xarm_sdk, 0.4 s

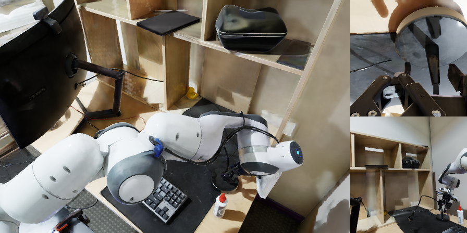R 644 -308 71, 11 53 -84, -98 19 -1, 56. Camera 66 -426 886, 61 41 -68, 55 -83 0
arm.set_servo_cartesian([644.2, -308.5, 70.8, -179.4, 32.4, -100.5])
arm.set_gripper_position(544)

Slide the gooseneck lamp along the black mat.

arm.set_servo_cartesian([637.6, -306.7, 65.1, -180.4, 32.2, -100.9])
arm.set_gripper_position(543)
